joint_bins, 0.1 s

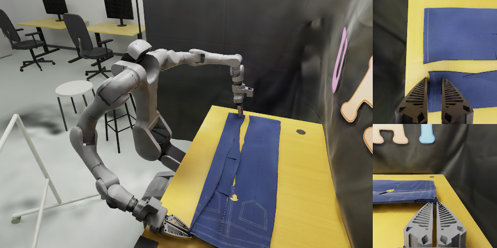R joints -132 -6 35 -113 21 -2 28, 134 -474 27, 95 -1 -31, -1 -100 0, 8. L joints 54 77 29 -86 -76 79 -3, 214 517 21, 20 -2 -98, -5 -100 1, 45. Base. Camera 281 -937 894, -26 78 -56, 95 32 0

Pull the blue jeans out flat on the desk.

128 128 128 128 128 128 128 10 94 119 167 140 134 128 116 97 128 128 128
